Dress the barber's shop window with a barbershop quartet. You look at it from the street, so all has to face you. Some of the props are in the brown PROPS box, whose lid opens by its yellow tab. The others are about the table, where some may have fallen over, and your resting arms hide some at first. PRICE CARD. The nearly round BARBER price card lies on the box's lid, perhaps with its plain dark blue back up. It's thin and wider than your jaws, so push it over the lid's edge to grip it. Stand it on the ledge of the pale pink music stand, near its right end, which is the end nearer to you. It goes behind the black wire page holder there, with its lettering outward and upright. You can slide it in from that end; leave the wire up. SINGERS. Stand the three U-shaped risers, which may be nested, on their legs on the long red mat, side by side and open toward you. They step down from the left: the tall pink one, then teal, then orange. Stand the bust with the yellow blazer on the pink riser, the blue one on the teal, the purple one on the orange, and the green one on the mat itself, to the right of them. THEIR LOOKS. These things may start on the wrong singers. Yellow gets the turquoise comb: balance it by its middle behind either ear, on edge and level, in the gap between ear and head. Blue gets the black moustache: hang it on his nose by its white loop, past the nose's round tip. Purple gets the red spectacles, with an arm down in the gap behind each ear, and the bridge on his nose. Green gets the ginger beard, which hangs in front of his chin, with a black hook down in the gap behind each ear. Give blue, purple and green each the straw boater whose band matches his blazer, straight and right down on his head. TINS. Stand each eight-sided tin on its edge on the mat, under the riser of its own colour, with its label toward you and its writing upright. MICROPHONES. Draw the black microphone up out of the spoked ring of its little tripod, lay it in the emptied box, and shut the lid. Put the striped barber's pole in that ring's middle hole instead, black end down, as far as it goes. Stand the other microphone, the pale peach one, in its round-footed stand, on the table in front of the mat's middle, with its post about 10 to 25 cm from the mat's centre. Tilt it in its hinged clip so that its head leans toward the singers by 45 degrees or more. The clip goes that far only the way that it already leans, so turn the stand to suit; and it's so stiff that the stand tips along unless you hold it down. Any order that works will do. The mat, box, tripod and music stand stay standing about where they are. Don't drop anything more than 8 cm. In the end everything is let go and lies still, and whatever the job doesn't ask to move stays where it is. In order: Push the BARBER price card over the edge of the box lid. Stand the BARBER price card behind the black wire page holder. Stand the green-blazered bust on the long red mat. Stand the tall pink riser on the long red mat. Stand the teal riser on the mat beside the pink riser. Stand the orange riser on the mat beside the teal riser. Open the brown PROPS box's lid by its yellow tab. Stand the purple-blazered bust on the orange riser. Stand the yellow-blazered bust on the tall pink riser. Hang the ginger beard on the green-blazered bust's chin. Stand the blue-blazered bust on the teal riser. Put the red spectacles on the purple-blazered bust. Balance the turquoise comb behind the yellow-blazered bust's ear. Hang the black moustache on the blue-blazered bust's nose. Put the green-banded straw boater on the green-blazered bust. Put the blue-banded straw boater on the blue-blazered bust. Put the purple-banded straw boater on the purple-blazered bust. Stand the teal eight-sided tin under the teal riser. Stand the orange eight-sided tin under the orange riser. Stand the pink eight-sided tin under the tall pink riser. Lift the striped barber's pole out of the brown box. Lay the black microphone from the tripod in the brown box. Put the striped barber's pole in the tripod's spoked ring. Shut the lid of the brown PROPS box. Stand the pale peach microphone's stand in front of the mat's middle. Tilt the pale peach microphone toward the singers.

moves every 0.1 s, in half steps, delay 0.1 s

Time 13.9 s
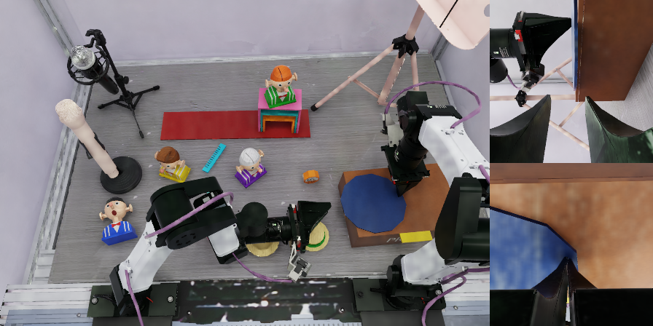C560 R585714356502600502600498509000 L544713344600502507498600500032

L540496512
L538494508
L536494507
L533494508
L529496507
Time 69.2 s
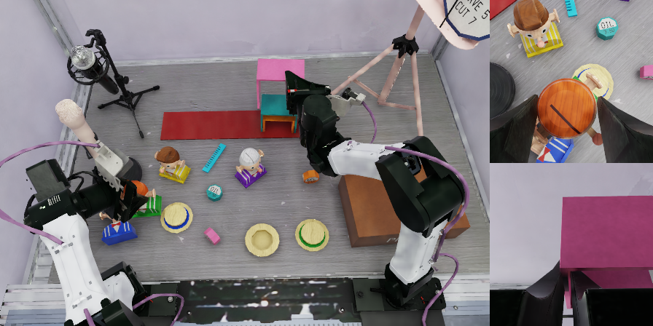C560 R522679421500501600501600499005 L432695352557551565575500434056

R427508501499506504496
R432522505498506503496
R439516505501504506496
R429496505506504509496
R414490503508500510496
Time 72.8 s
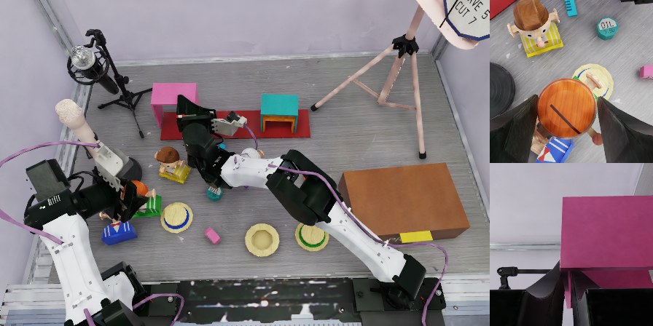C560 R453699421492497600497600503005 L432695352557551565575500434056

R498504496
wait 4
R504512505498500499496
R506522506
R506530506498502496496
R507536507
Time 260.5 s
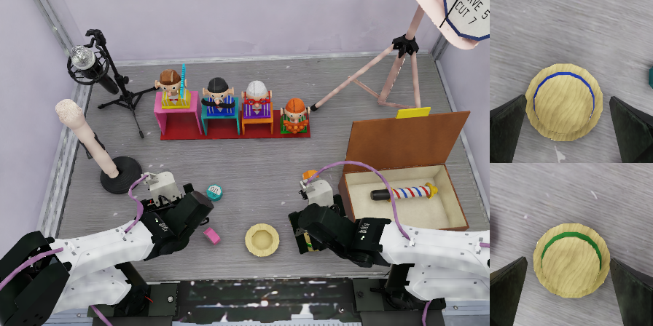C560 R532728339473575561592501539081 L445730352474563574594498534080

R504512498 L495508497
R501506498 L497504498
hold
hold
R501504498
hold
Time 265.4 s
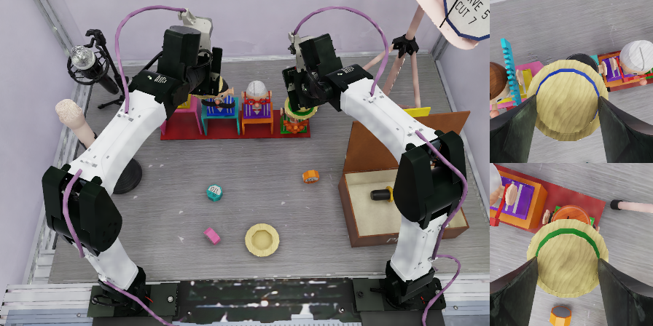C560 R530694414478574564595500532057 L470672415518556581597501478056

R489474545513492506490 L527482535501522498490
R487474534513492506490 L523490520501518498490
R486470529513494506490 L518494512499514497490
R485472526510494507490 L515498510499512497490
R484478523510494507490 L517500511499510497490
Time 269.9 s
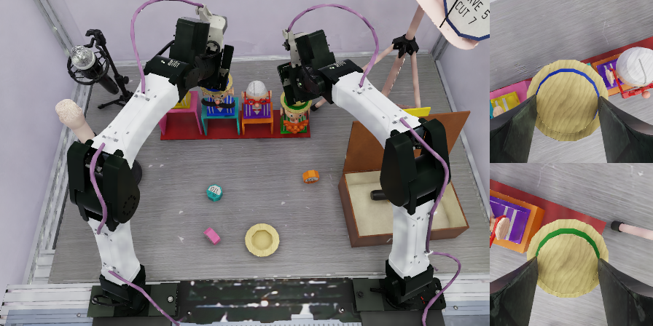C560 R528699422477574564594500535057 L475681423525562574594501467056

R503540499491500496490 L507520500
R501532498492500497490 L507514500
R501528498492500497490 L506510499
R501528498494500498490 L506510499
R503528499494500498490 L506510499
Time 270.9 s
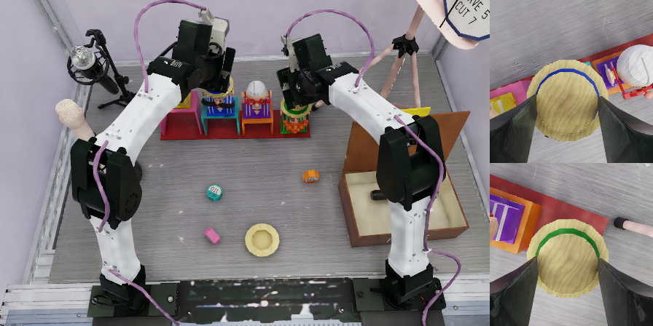C560 R528704422478576561594500535057 L476683423525564573594501466056

hold
R501502498500500500525 L501502498500500500522
R500500500499500502525 L499502497498498499522
R500500500500500500524 L498502499498498499521
L498504496
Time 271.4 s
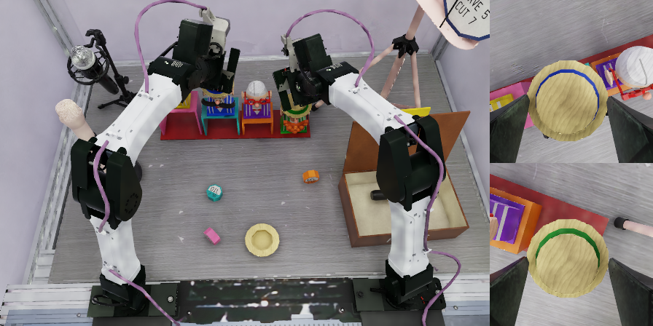C560 R528704422477576560594500535079 L476683423526563573594501466076

R500480500503500502500 L496486495501500498500
R501462498508500503500 L494468491507500497500
R500434493509502511500 L498444474509504497500
R501406488513504521500 L500420457513508494500
R500396478509508530500 L511418430513518499500
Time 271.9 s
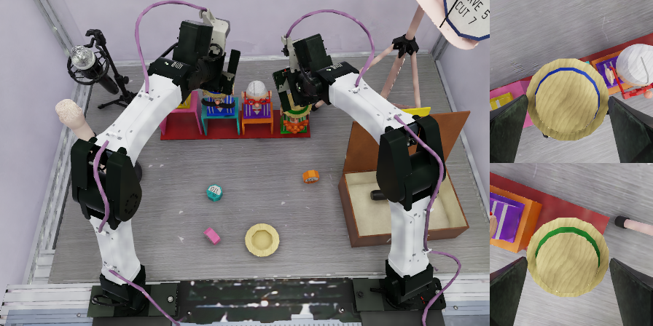C560 R528704421476577560594501535080 L476683422526563573594501465077

R499392473504510537500 L521424411509528501500
R497404469500510539500 L526448400504532505500
R493426464493510539500 L530478395497536508500
R491438460488510540500 L526500392493536510500
R490440457486510539500 L525506394491536511500
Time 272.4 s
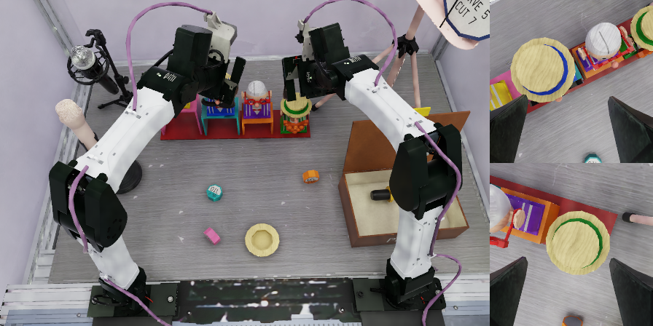C560 R529692418466572560594519529080 L481675407536561571587505451077

R490434457488508540500 L525504394493538510500
R491428456488508540500 L528500394493538510500
R490426454488508540500 L525504394493538510500
R491424453488508540500 L525508394492536509500
R489426452485508540500 L522514395492536509500
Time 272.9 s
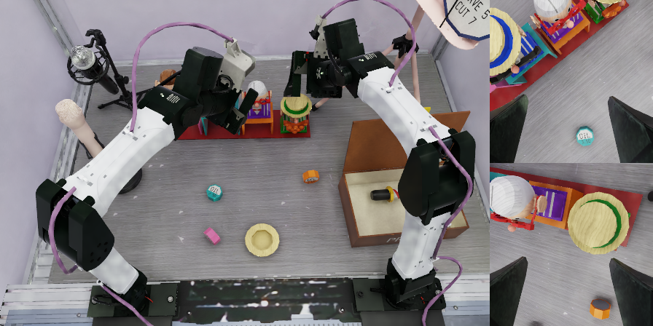C560 R528686412456570556589540520080 L488677390546565560575509434077

R490428450485508540500 L520518395492536509500
R491428448483508539500 L521522396492536509500
R492428447483508539500 L521524396492536509500
R492428447484506538500 L521526401492534509500
R492426447484506538500 L519528400492534509500
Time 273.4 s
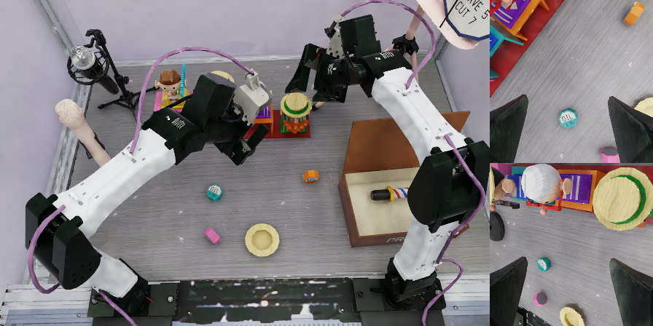C560 R528678406445566551580559509080 L493683373552571548559510420077

R491426446482506538500 L518530401493532507500
R492426444482504538500 L517532403493532507500
R493426442482504538500 L517534406493532507500
R494426441480504537500 L520534410493532507500
R494426441480504537500 L519534414492530504500
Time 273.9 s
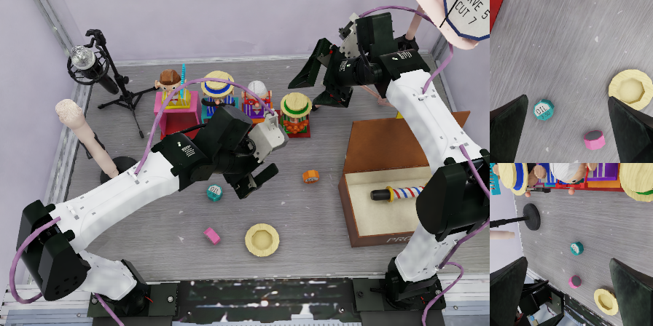C560 R529670399436561547568574497080 L498691356555576535542510410077

R494426441480502537500 L521536415492530504500
R495426439478502536500 L521536418493530503500
R496428437478502536500 L525534420494530501500
R497428436477500535500 L526536421494530501500
R497426433477500535500 L525536423496528499500
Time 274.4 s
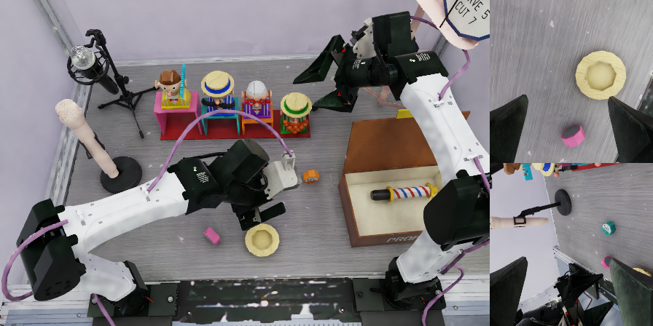C560 R529661392427554542553584484080 L502701341555581521525508404077

R497426436477500535500 L526538426496528499500
R495442446484498528500 L518524447496520499500
R497444447484498528500 L515524460496516499500
R497446447483498525500 L514528468497512498500
R498446448483498525500 L512538465494514501500
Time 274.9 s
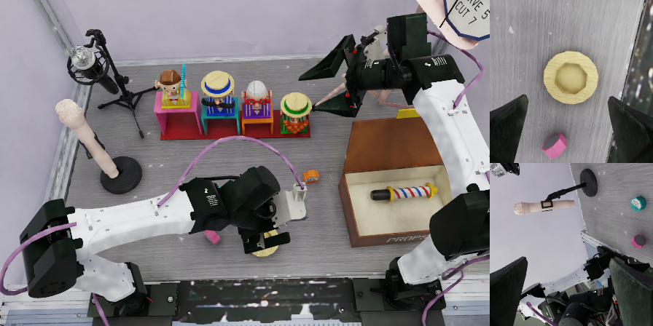C560 R529654386421548538541588474080 L505707331556581515514508401077

R500446450484498523500 L510542463495514504500
R498452456489496519500 L511528473494510501500
R499458458489496519500 L508520484497506498500
R500462461489496517500 L503518492
R500464461490496515500 L501518496
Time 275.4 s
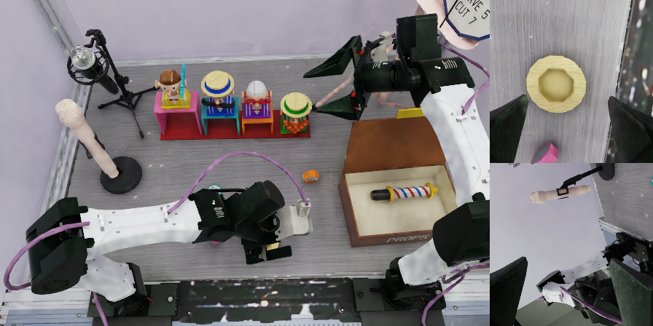C560 R530649381416543535531589465080 L506714327556582511509508401077

R500462461493496514500 L501520496
R498460463494496516500 L502520497
R500460461494496516500 L501520498
R499466466497496512500 L499516497
R498472470498496511500 L499510497
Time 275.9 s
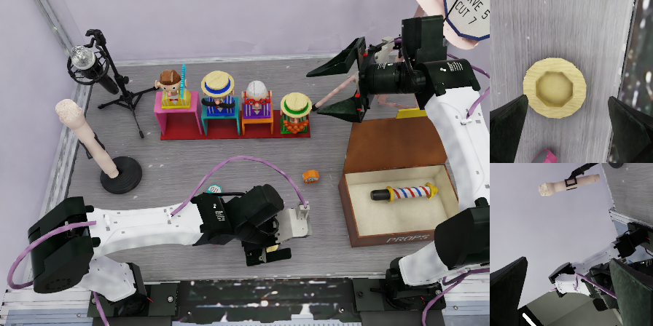C560 R530646379414540533526588461080 L506717327556582511509508401077

R498476474498496506500 L499506497
R497480476498496506500 L499504497
R497480479501496506500 L498504496
R497478479501496506500 L496504495494502501500
R498480482502498504500 L496504495
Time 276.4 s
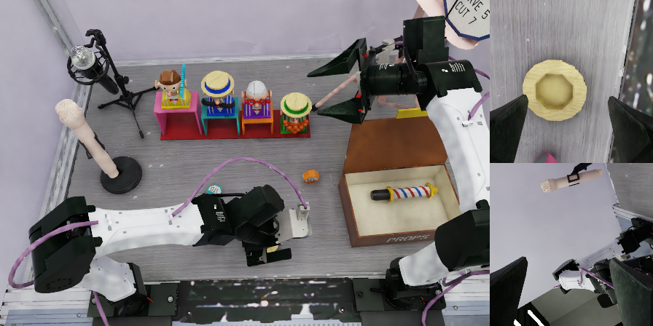C560 R530645377413539532525588460080 L507717327557581511508508401077

R498484484 L496504495
R498492492 L495504497
L496504499
R498504503 L494502501
R499506504 L496502502
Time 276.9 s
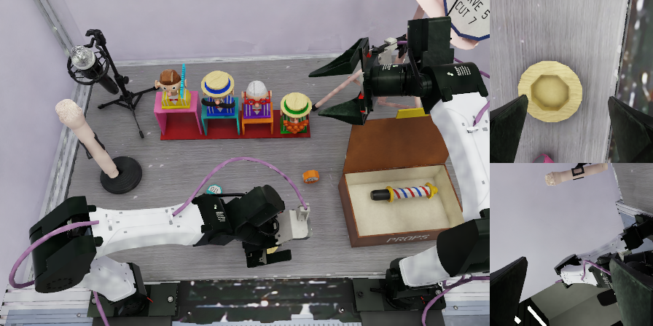C560 R530642375413537532523589461080 L507717326557581509507506400077

R501506506 L497502501
R501506506
R499506504
R499506504
R499506504
R501506506
R499504504
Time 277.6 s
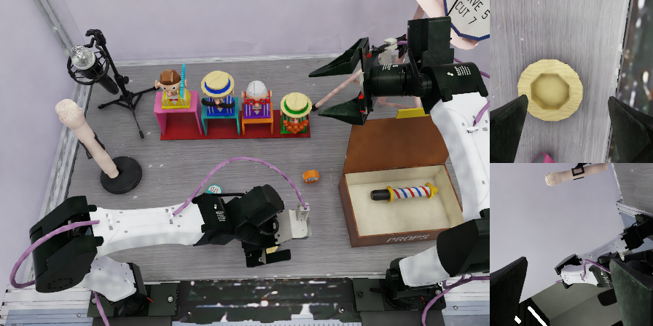C560 R530642375413537532523589461080 L506718326557582509507506400077

R499504504
hold
hold
hold
hold
L498520499497500508460
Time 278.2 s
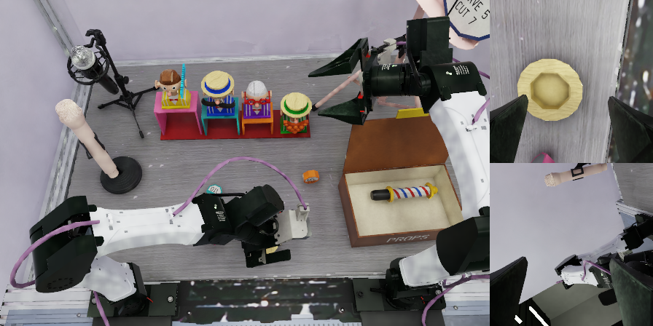C560 R530643376413537531523589460080 L506718326557582509507506400077

L498536496497500512460
L498538496494500513469
L498534496495500511500
L500524500497500508500
L501522498497500508500
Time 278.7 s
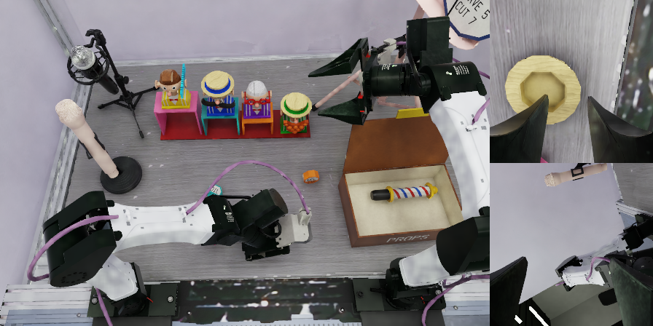C560 R530643376413537531523589460080 L505725325549587506507503400037

L503514499
L504510501498500503500
L506506502
L506506502499500502500
L507508500499500502500
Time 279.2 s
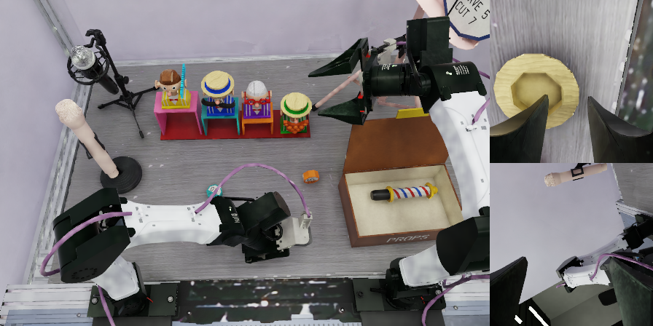C560 R530643376413537531523589460080 L504729325545589504506501400037

L507510500498500503500
L508508503
L511502502
L512494503
L514488504
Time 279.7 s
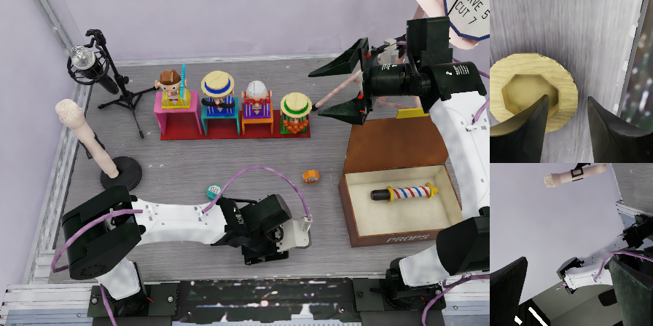C560 R530643376413537532524589460080 L503732324542591503506500400037

L514488504
L514488504
L514488504
L512488503
L512490503
L509494501
L506496502
L504496501
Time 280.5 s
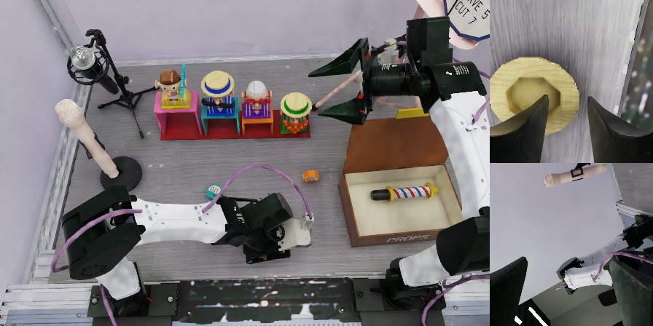C560 R530643376413537532524589460080 L504731325543590503506500400037

hold
hold
L503498499500500500463
L502498501500500500463
L500500500500500500475
L498502499500500500484
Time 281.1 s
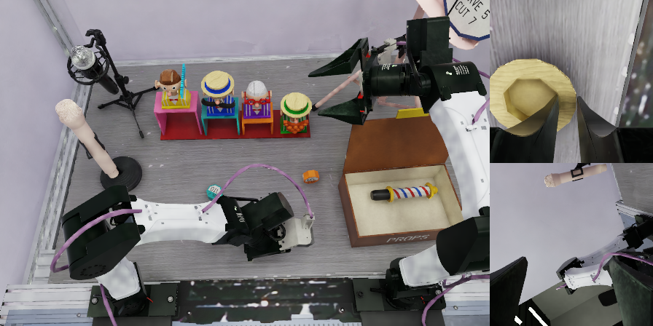C560 R530643376413537532524589460080 L505731325544590503506501400016

L497502498499500502484
L497502498499500502484
hold
L497502498
L500490500502500497490
L502478501503500492490
L505462503505500489490
L509448504507500483490
L509444504508500481490
L508448503507500483490
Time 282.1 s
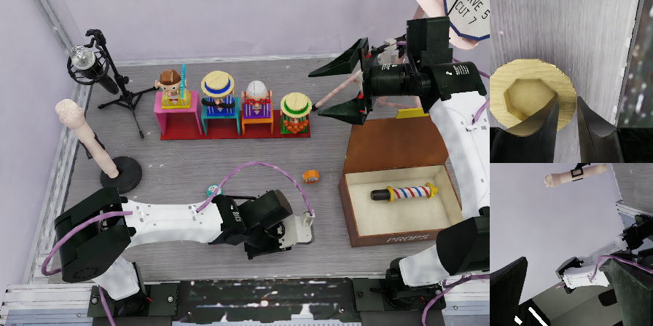C560 R530643376413537532524589460080 L506725326549587506507503400016

L503466502505500489490
L500482500502500494490
L498492499
L498496499
L498496499
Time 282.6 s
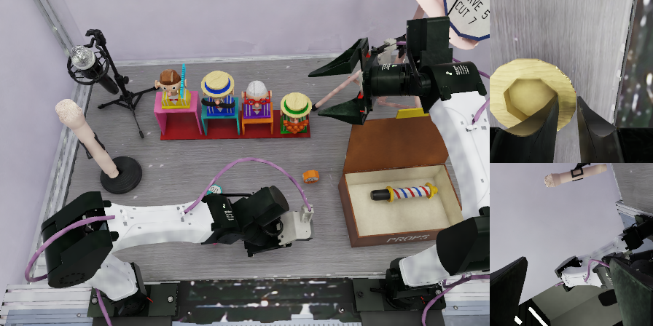C560 R530643376413537532524589460080 L507721326553584507507504400016

L497496501
L497496501
L497496501
hold
L497502498
L497504498
L497506498
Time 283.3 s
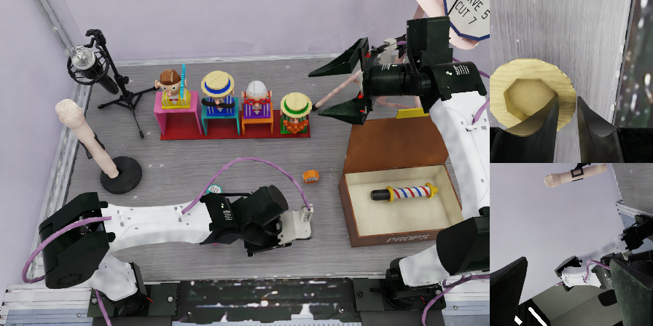C560 R530643376413537532524589460080 L507721326554584507507504400017

L496506499
L496506499
L496504499
L497504498
L497504498
L497504498
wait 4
L514488519502488489490
L527476539503478478490
L541460557503470466490
L550446569505464457490
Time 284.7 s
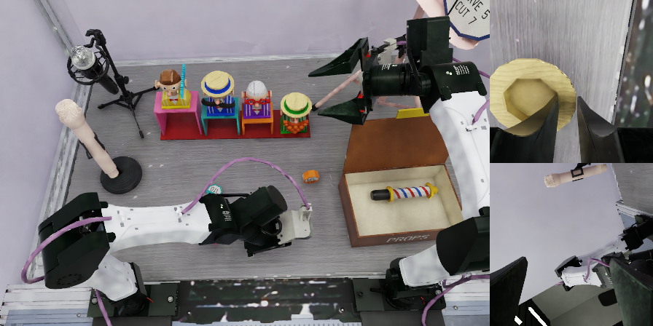C560 R530643376413537532524589460080 L508720328557581510512503401017

L554436574505462453490
L555430573506462451490
L551424575505464450490
L547420577506464448490
L541414578506464448490
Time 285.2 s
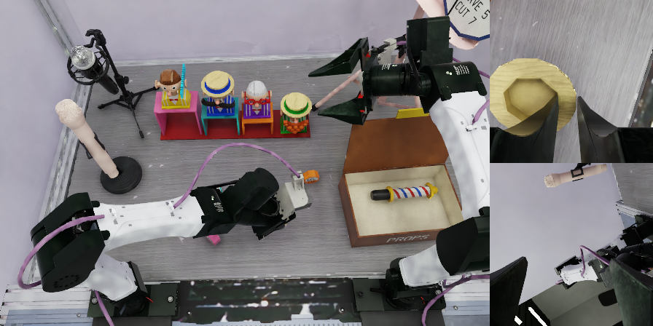C560 R530643376413537532524589460080 L515712338571567522530500405017

L537410578507464447490
L532402574506466444490
L525398577506466444490
L519392575507466442490
L516386576508468441490
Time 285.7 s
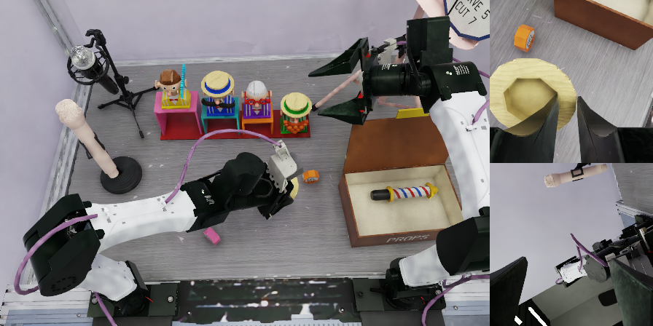C560 R530643376413537532524589460080 L519700350581547537546490412017

L513410557508476455490
L507408555508476455490
L502402554508476452490
L499416548508480460490
L492406552508478455490
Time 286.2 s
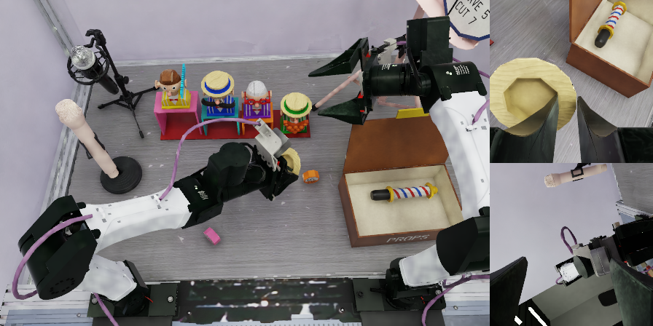C560 R530643376413537532524589460080 L521688358584527548553480418017

L488398550510478453490
L488412543508482460490
L483402544508482455490
L477396542511482452490
L478410536509484458490
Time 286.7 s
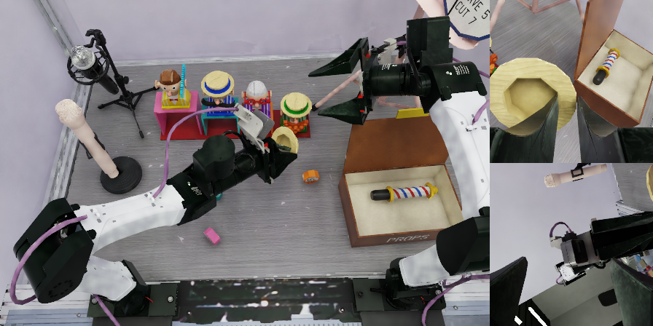C560 R530643376413537532524589460080 L519675366582507557556470423017

L472402534511484455490
L469394532512484450490
L471408529512486457490
L464398529511486455490
L459392525513486451490
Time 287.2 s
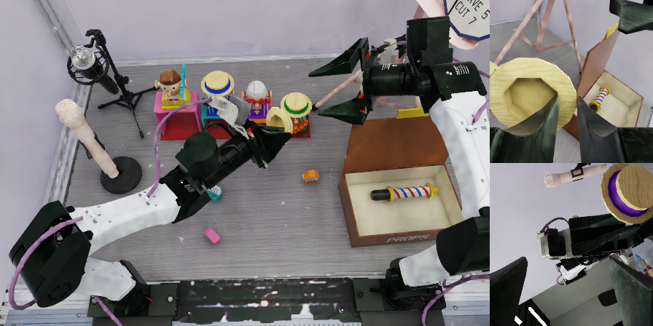C560 R530643376413537532524589460080 L515664370578490561554462425017

L461406522512488457490
R484508506 L459408518512488457490
R468516512 L461416512511490462490
R467516514 L466432511510492468490
R463524519 L473448508507492476490
